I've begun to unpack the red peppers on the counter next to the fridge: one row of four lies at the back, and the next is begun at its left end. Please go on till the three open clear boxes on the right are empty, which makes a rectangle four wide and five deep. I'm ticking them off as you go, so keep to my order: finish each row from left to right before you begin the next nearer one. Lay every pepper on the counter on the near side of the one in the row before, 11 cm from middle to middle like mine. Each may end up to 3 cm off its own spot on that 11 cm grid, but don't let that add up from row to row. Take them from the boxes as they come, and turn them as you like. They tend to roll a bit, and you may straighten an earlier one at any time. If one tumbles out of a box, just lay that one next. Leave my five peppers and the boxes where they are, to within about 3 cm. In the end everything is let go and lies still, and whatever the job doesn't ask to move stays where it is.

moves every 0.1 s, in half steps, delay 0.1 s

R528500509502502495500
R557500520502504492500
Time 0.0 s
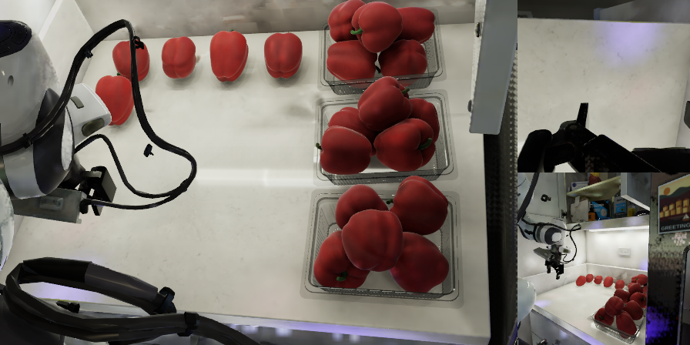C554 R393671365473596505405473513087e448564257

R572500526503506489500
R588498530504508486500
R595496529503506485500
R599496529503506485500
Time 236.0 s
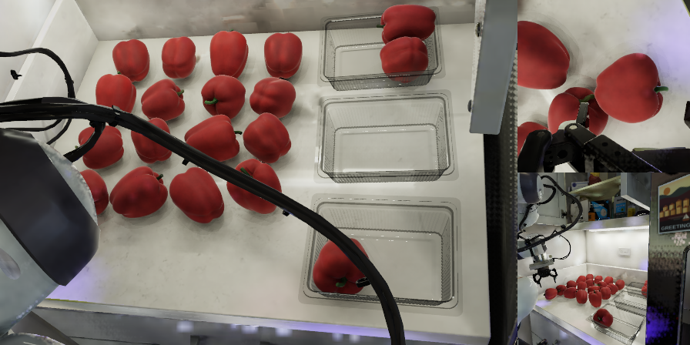C554 R377688374516598515432522430087e436569286

R564478524498516497500
R569488528498518497500
R581490533500522496500
R568492526501518497500
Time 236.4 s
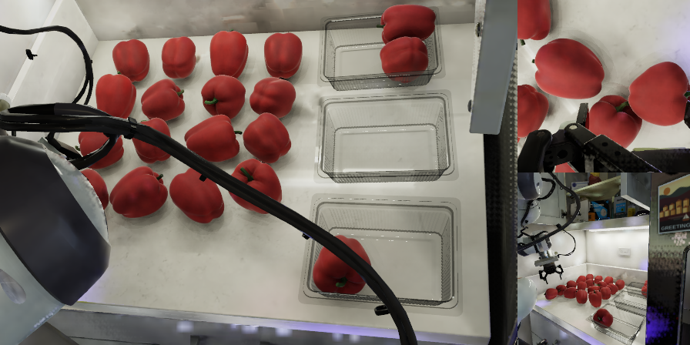C554 R387685379518597514427523436087e438568284

R571490529502520496500
R575490531504520495500
R582488536503522494500
R571490531503518494500
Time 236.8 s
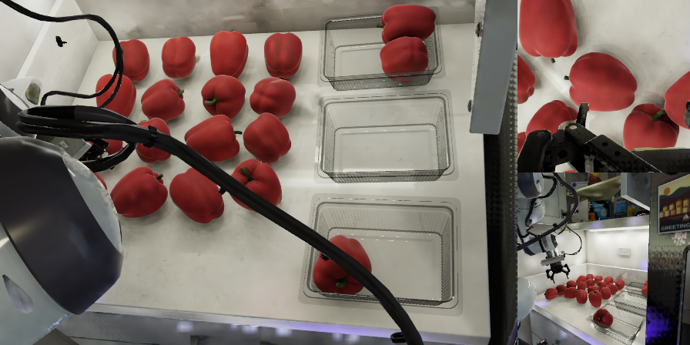C554 R397684384521597514421525444087e440568283

R572492533503518494500
R575492535505520493500
R583490540505522493500
R568492535503518494500
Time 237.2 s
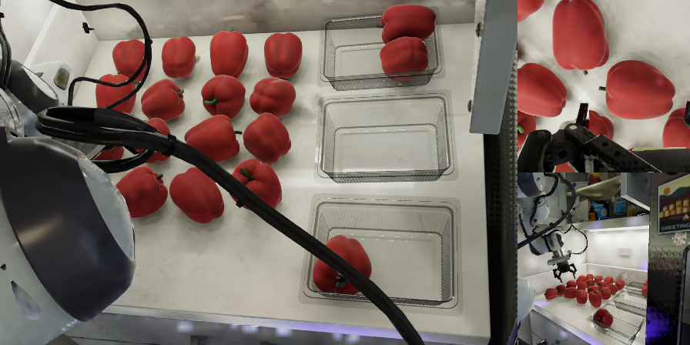C554 R408683389524596515417528453087e442567284

R570492538504518495500
R573492544504520495500
R581492550506522494500
R567494545504518495500
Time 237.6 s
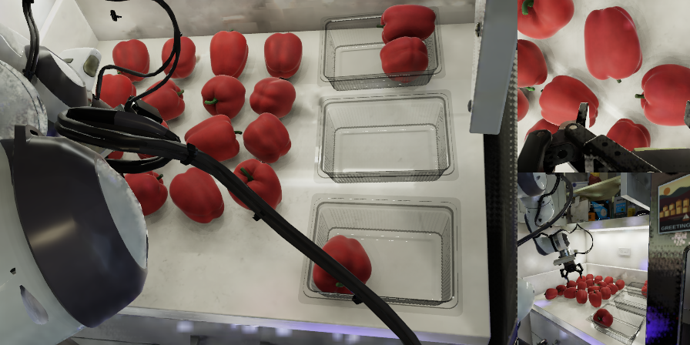C554 R420682394527595515413531462087e444567284

R568498547504518495500
R568502551504520495500
R577506555506522494500
R564510551503518494500
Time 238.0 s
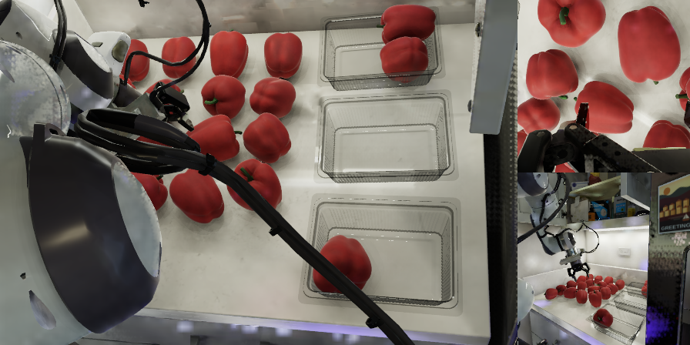C554 R431680398530594515410533472087e445568286

R566514555503518494500
R568514558504520495500
R577516562504522495500
R565514558504518495500
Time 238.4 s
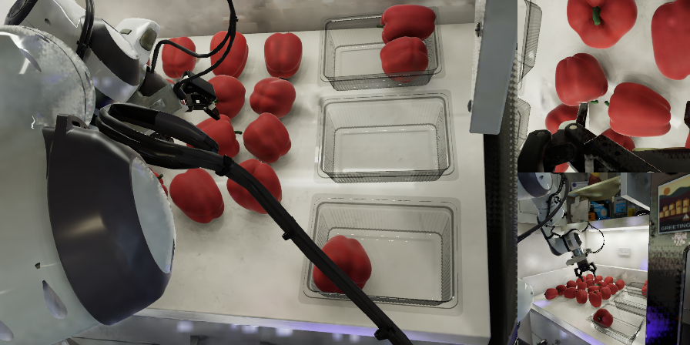C554 R442681403533593514408536481087e447569289

R568516558504518495500
R571518561504520495500
R579518563506522494500
R568518558504518495500
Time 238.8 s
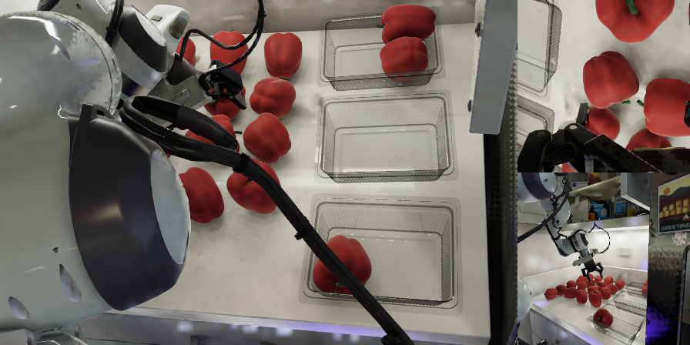C554 R453681408536592513408537492087e448570293

R570520559504518495500
R571520561506518494500
R580520565505520493500
R568520558505516493500
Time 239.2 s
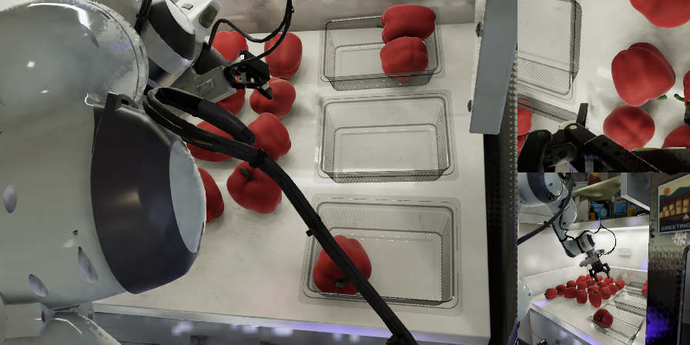C554 R463682413539591512408539501087e450572297

R571520561505518493500
R574522562506520494500
R583522566506522494500
R572520558503518494500
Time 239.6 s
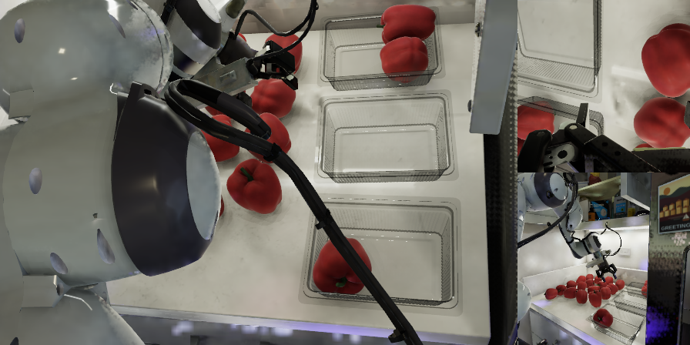C554 R474684418541590511409540512087e452575302

R576520561502512495500
R577522562502508495500
R585522565502506495500
R571520556500504496500
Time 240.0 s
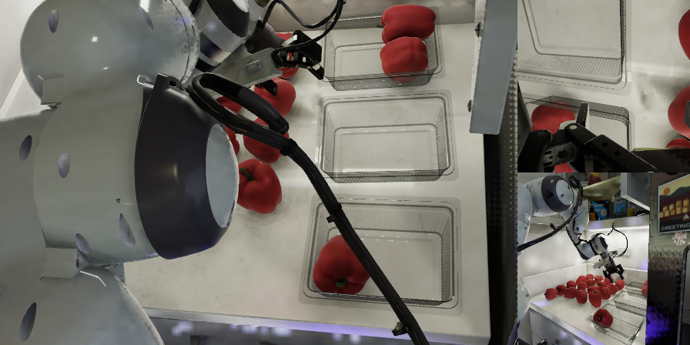C554 R485685424543590510411541519087e454579307

R575522559
R577522560
R585522565
R570522559
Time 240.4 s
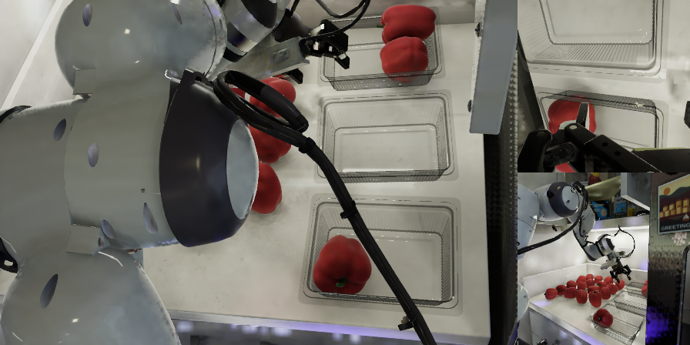C554 R496686429545589509412542521087e457582312

R573524560
R572526563
R575526563
R568526558
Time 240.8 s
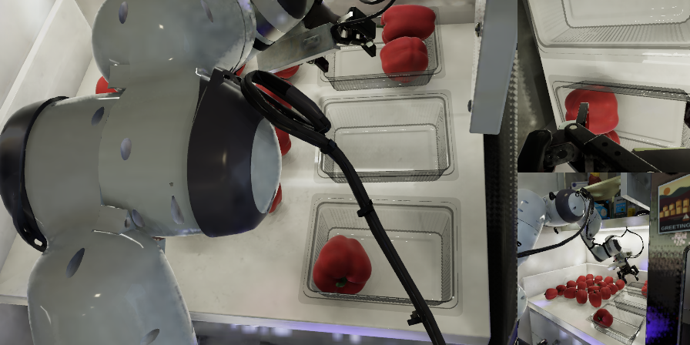C554 R507686434545589510412542521087e460587317

R560526553
R549524550
R542522545
R534520540
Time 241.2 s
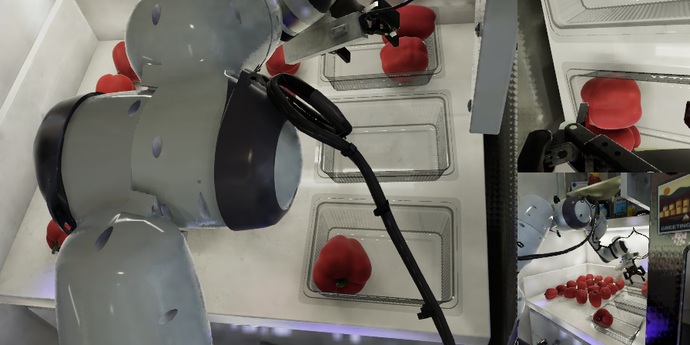C554 R516688439545589510412542521087e464592321

R529520534496496500500
R524518530496496500500
R522518527496496500500
R518518524494496501500
